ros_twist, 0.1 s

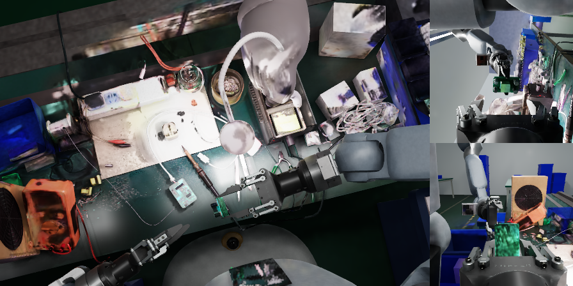R 226 11 164, -9 97 -23, 100 9 0, 41. L 206 102 158, 35 -93 12, -2 -13 -99, 75. Camera 183 39 1108, 19 -5 -98, -24 -97 0

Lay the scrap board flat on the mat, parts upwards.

right_twist: {linear: {x: 0.003, y: 0.034, z: -0.001}, angular: {x: 0.02, y: 0.00, z: 0.02}}
right_gripper: {position: 0.000}
left_twist: {linear: {x: -0.002, y: -0.034, z: 0.005}, angular: {x: -0.09, y: -0.03, z: -0.11}}
left_gripper: {position: 0.075}
